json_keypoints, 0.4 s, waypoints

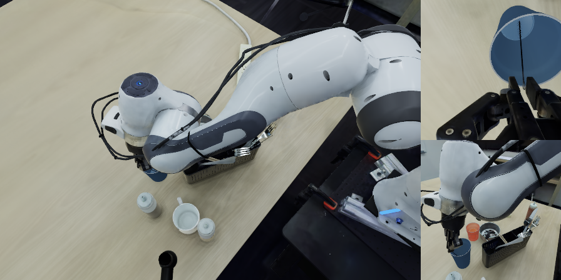R 606 495 130, 9 21 -97, -95 30 -2, 16. Camera 237 549 894, 33 -30 -90, -69 -73 -1
{"arm": {"points": [595.7, 468.9, 246.7, 623.7, 489.2, 130.4, 588.9, 500.1, 129.6]}}

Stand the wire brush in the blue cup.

{"arm": {"points": [589.7, 465.1, 261.4, 616.6, 484.7, 144.7, 582.3, 495.5, 144.2]}}
